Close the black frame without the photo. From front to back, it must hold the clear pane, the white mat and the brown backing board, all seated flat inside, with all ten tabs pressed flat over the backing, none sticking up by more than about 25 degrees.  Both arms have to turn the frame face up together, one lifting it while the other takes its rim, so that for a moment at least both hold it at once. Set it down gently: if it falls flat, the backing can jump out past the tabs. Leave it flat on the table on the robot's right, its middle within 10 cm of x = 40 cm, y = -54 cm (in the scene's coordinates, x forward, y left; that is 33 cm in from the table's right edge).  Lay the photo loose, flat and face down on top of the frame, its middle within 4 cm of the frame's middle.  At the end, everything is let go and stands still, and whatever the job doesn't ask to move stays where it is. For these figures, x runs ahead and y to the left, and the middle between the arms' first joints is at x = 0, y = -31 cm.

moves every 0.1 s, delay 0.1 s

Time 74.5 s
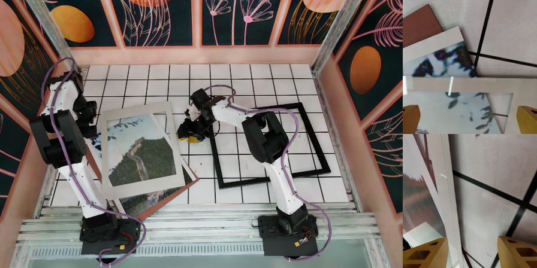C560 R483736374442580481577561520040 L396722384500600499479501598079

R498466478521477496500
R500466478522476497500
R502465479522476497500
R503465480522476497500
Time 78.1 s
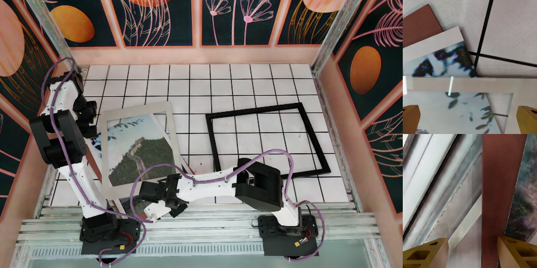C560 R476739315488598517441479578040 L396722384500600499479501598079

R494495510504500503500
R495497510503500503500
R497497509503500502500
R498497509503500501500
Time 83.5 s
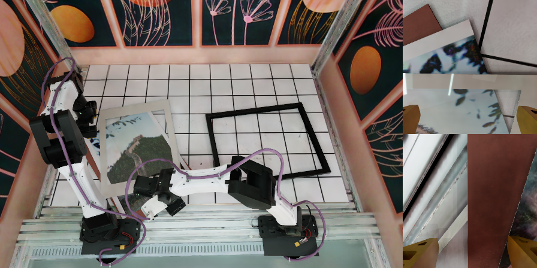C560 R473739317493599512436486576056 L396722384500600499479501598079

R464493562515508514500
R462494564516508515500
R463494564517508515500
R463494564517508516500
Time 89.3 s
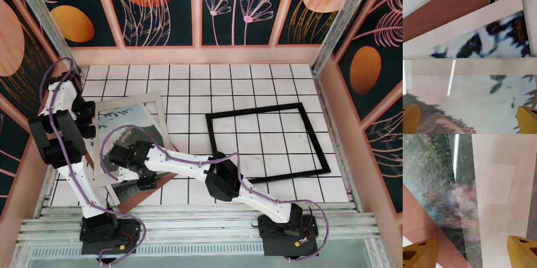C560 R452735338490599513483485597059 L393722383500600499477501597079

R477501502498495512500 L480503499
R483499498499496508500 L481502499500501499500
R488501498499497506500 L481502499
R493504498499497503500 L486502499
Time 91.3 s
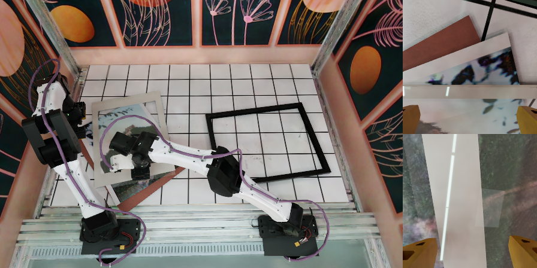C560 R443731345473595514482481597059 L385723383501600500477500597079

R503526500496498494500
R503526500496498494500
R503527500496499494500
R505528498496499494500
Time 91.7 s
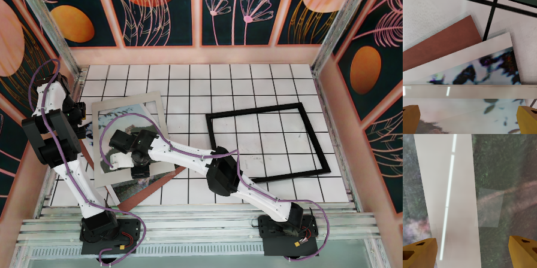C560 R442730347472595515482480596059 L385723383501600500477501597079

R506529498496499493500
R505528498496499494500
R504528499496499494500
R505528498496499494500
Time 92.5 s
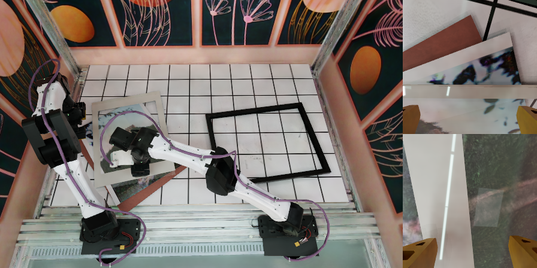C560 R444733348476596513482482597059 L385723383501600500477501597079

R504511481497499497500
R500498484
R499494484
R497491484
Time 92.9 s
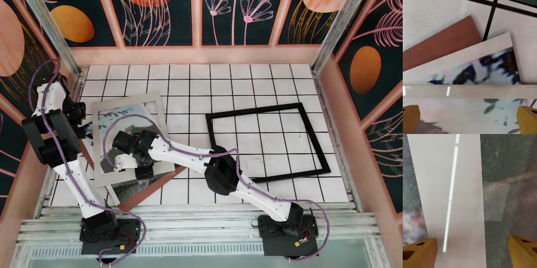C560 R446735347479597512481484597059 L385723383501600500477501597079

R497488484
R497485485
R497483486
R497482487
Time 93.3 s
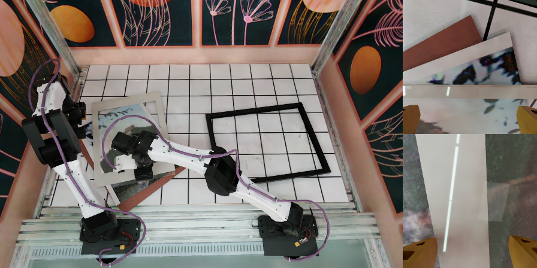C560 R446734346479597512481484597059 L385723383501600500477501597079

R497482487
R498487487
R500495487
R501498487
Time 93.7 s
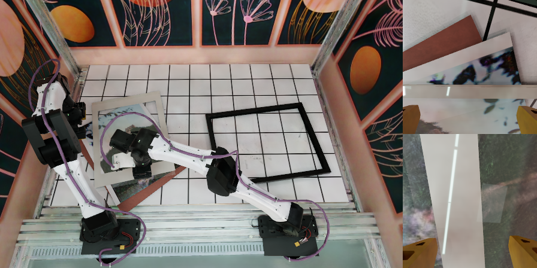C560 R445730346477597513481483597059 L385723383501600500477501597079

R500498487
R500498487
R499497489
R498497493
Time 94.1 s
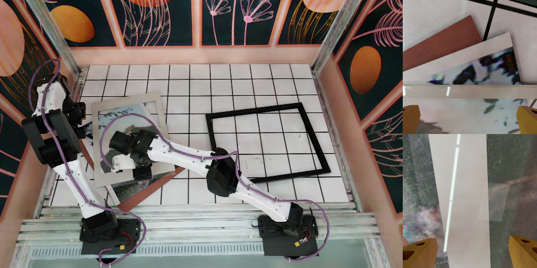C560 R446730343479597511481484597059 L385723383501600500477501597079

R498497498
hold
hold
R500502501
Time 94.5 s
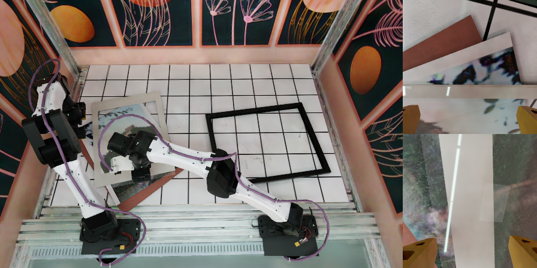C560 R445729342478597511481485597059 L385723383501600499477501597080

R500503502
R500503502
R501504502
R501504501
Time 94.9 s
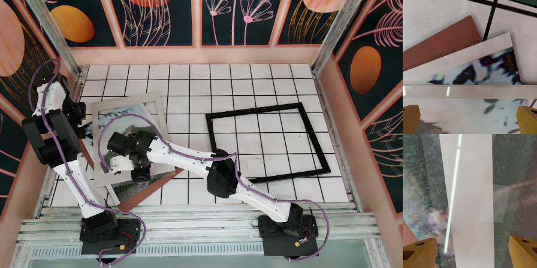C560 R445728342478597511481485597059 L385723383501600499477501597080

R501504501
R501504500
R501504500
R501504500
R502504500
R501504499
R501504499
R501502500
R501502500
R501502500
hold
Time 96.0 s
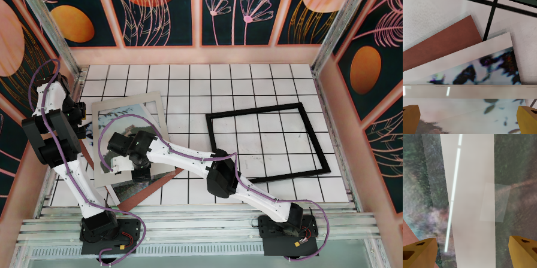C560 R445729342479597511481485597059 L385723383501600499477501597080

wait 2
R503508496
R506513493500500499500
R504509494
R494493498503500506500
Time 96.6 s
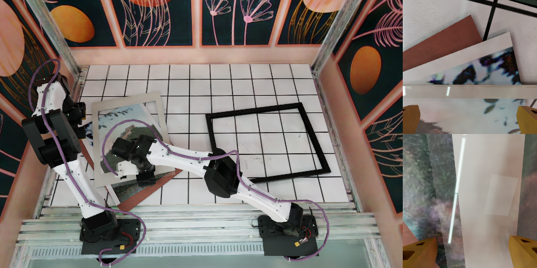C560 R450737340486599508480489597059 L385723383501600499477501597080

R493493497503500506500
R494495497503501505500
R494498497503501504500
R494500497502501503500
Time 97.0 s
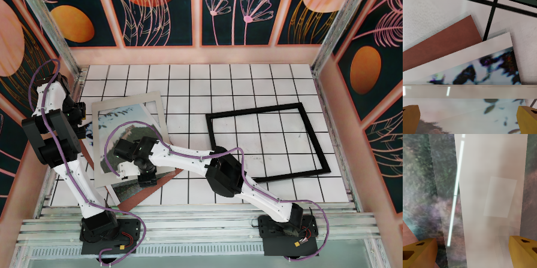C560 R450736340483598509480487597059 L385723383501600499477501597080

R493502498502500503500
R493504498502500502500
R493506498502500502500
R493508498
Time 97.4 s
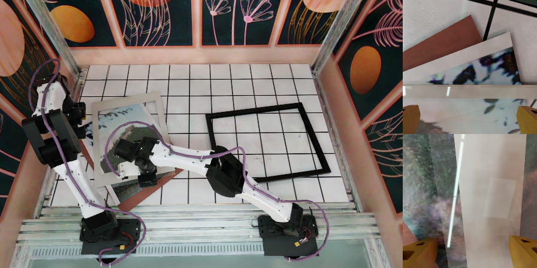C560 R450736340482598509480487597059 L385723383501600499477501597080

R493508498
R493508498
R493508498
R493508498
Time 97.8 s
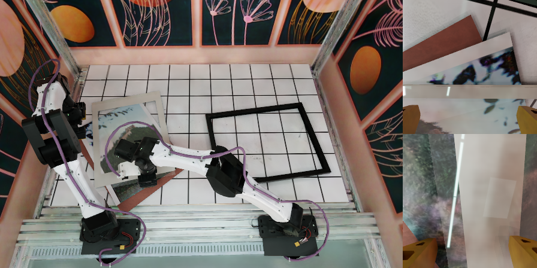C560 R450736340482598510480487597059 L385723383501600499477501597080

R493508498
R493508498
R493508498
R493508498
R493508500
R493508502
R493508504
R492507505
R492507507
R491507508
R491507510
R491507510
R493507510
R494507511
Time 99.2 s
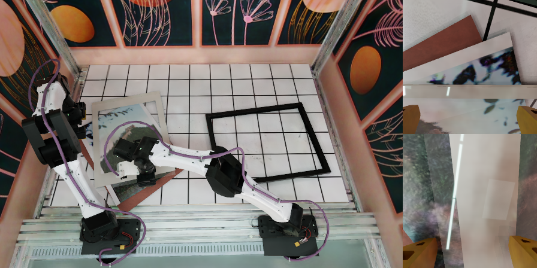C560 R448736341480598510481486597059 L385723383501600499477501597080

R496508512
R497508513
R498507513
R498507513
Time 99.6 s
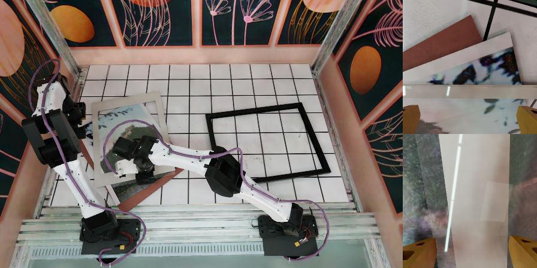C560 R447736343479597511481485597059 L385723383501600499477501597080

R500508512
R501508511
R501508510
R501508511
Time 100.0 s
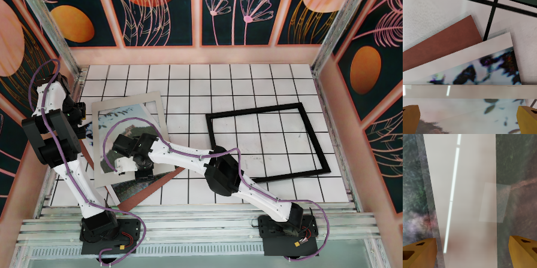C560 R446736345478597511481484597059 L385723383501600499477501597080

R502508509
R502509507
R503509505
R502509505
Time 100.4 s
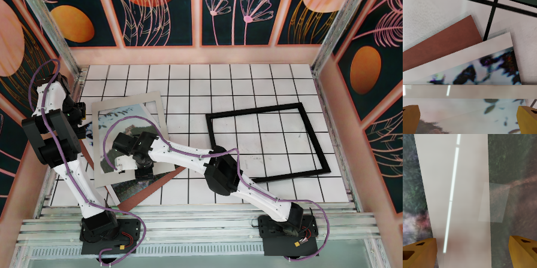C560 R446736346478597511481484597059 L385723383501600499477501597080

R502509505
R502509505
R502508504
R502508504
R502508503
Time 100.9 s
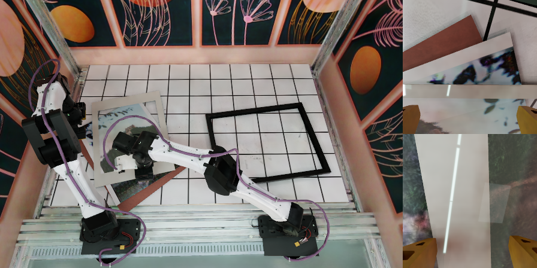C560 R446736346478597511480485597059 L385723383501600499477501597080

R503508502
R503507502
R502507502
R503507501
R502501497
R503495493
R505487492500500499500
R508478491
R514468492
R519456494
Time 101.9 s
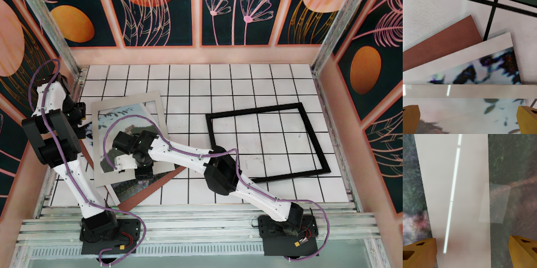C560 R447736346480597510480486597059 L385723383501600499477501597080

R523450498499503501500
R521442505498506504500
R516443514497512509500
R510446519495518513500
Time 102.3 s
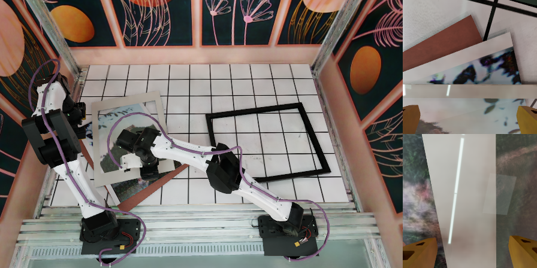C560 R453733349484598508483489598059 L385723383501600499477501597080

R508453519492522515500
R504458519491523516500
R500459519491524517496
R496457519492524519500
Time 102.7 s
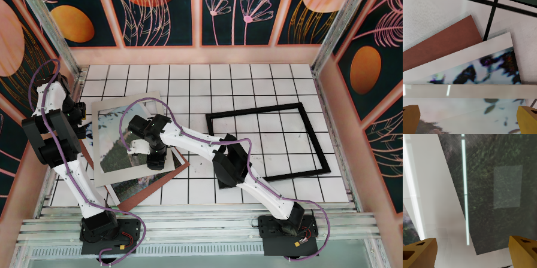C560 R460733357483599503506498600058 L385723383501600499477501597080

R494455520492525520495
R494453520492525520500
R493451522492525520500
R493451522492524520500
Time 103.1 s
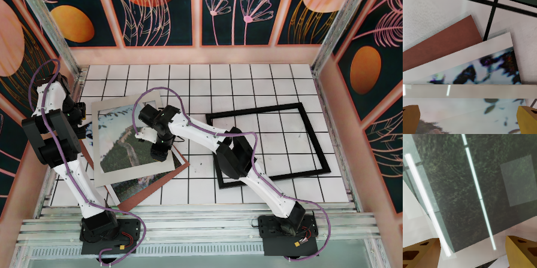C560 R464733365476597499531509595053 L385723383501600499477501597080

R494452523492524520500
R494453523492524520500
R494454523492524519495
R493453523492524519495
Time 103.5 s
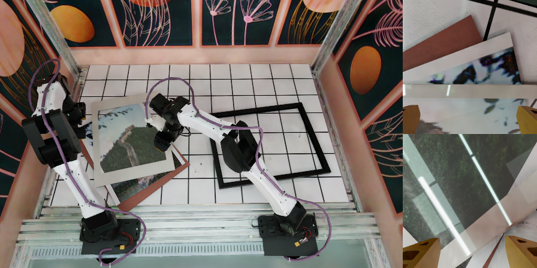C560 R467733374468595496553522582051 L385723383501600499477501597080

R493452524492524520500
R493453525491523520500
R493455525491523519500 L500506497
R494457526490523519500 L500512493
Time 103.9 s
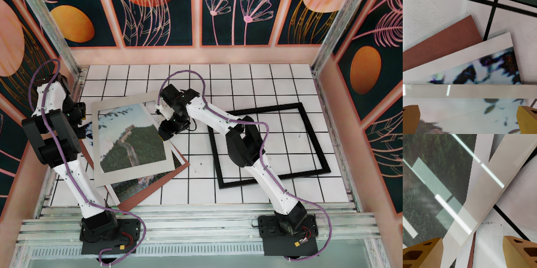C560 R471731383458590495570537561049 L386724382502600497477503597080

R492458527490522519495 L499523495
R491460528490522519495 L496527503504500502500
R491463530490522519495 L493521510506500503500
R492471529489521518500 L492515512507500503500
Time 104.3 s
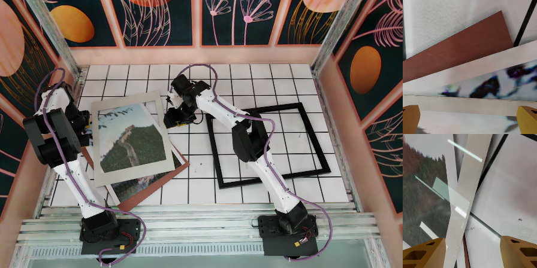C560 R473727391448585496577548542043 L388732378503600494477507597080

R491479526488520516500 L492511512506500503500
R489481524489518515500 L493511510504500502500
R481487517492514514500 L494510508503500502500
R475492511496510513500 L494511507
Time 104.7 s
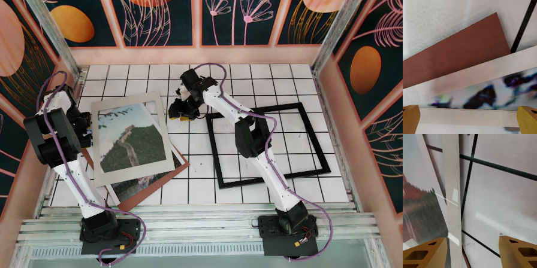C560 R475730399442581497580558518042 L387734380502600497477503597080

R470496504499505511500 L495511505
R470499500501502510500 L495510504
R473501497501501508500 L495509504
R475497495501499507500 L495508504
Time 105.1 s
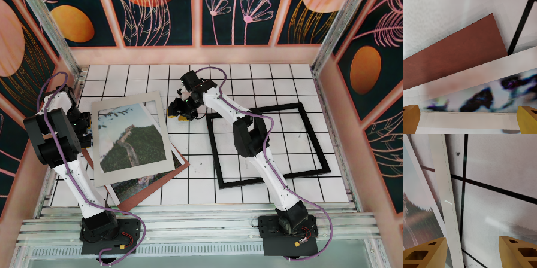C560 R473735401439579499578561511042 L387735380502600498477502597080

R476494493502498507500 L495508504
R478494492502498506500 L496508504
R479495492501498505500 L496507503
R482498490500498504500 L496505502
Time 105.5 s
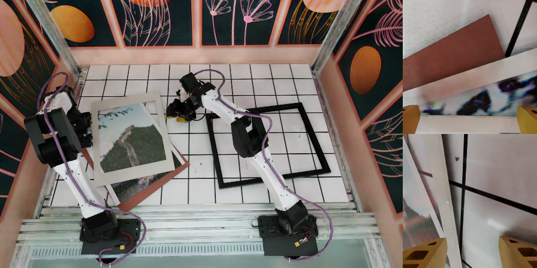C560 R471736402437577500577563512042 L386736381501600499477502597080

R483500489500498503500 L497502501
R484502489500498502500 L498500500
R484505488
R485508488
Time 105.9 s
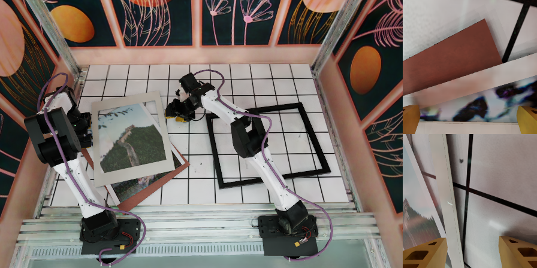C560 R470736402436577500576564512042 L386737381501600499477501597080

R486509488
R487509487
R488509487
R489510486
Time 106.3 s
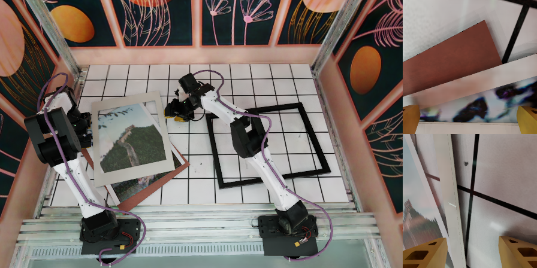C560 R469736403435576501575565513042 L386737381501600499477501597080

R490510486497499499500
R490510486497499499500
R490510486497499499500
R491509487497499498500
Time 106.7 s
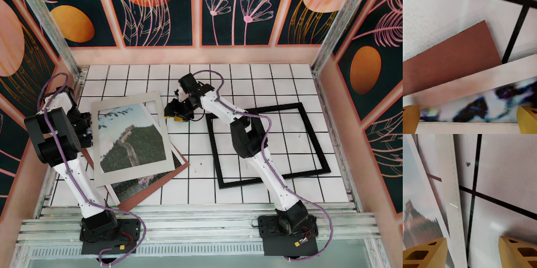C560 R468736402434575501575565513042 L386737381501600499477501597080

R493509487497499498500
R494509488497499498500
R495509489497499498500
R497509489497499498500
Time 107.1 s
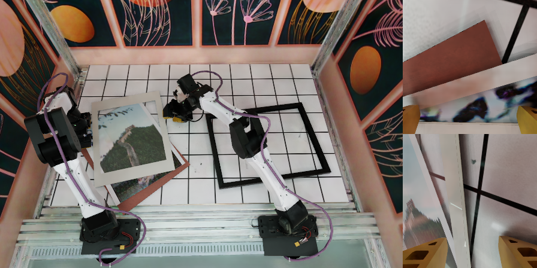C560 R467736401434575501574566514041 L386737381501600499477501597080

R498509491497499498500
R500509492497500498500
R500509492497500498500
R492507488498498499500
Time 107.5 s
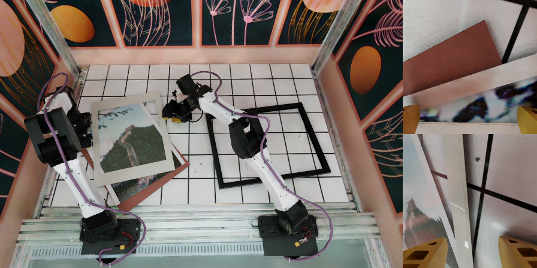C560 R466736401433575501574566513041 L386737381501600499477501597080

R484504485498496500500
R478503483498496501500
R475502484498496502500
R500500500500500500500
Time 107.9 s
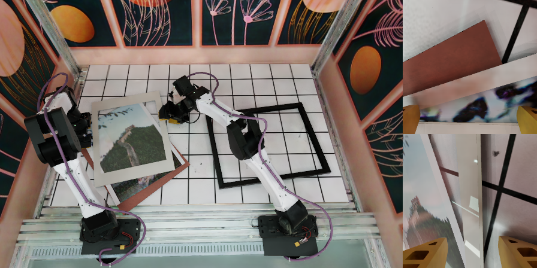C560 R462735400432573500573567515041 L386737381501600499477501597080

R500500500
R504500500
R505499499
R505499499
R500501493498499498500
R494502488497499498500
R490499487497498500500
R485496487498498502500
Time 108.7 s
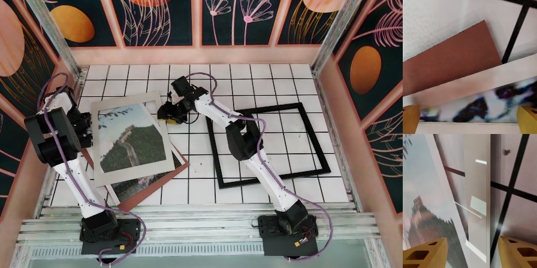C560 R460735399432573499572568516041 L386737381501600499477501597080

R485496488498498503500
R487495491498498504500
R490494495496497507500
R491492497495495510500
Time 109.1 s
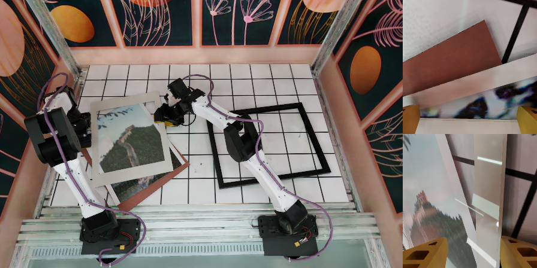C560 R458735396431572497571569516041 L386737381501600499477501597080

R492490498494494512500
R495490500493493514500
R497488501492493516500
R496487501492493518500
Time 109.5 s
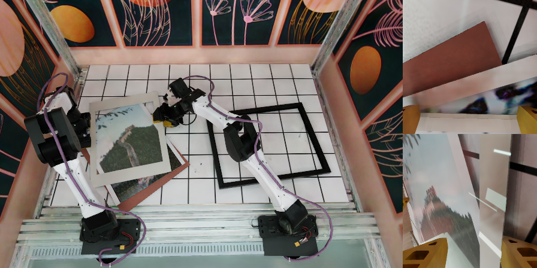C560 R456734395424564489563577513041 L386737381500600499477501597080

R494483501492493519493
R492480500493493521493
R490475500494494522487
R489470500495496523490
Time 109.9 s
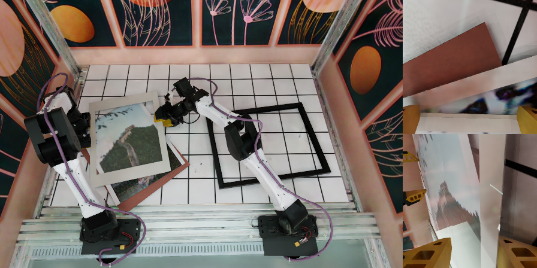C560 R455734395416551480550586509030 L385737381500600499477501597080

R491466503496498523486
R493461506497500523491
R495461507498501517494
R496460507500501513500
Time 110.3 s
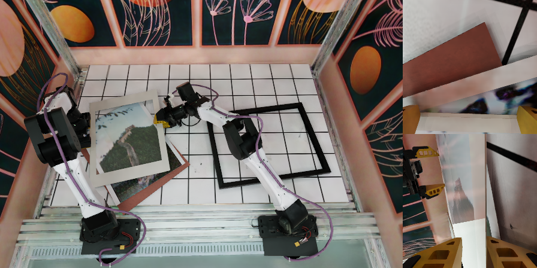C560 R452734394409534476534594502015 L385737381500600499477501597080

R497461507502501509490
R498462507504500508494
R498460507506500508494
R499462506505500506495
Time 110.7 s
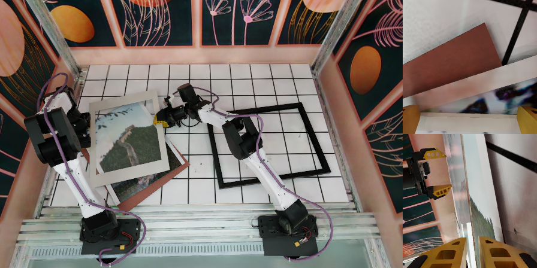C560 R452733395408530476531595501008 L385737381500600499477501597080

R499463506504500505495
R500470505502501502495
R501475505
R501482505
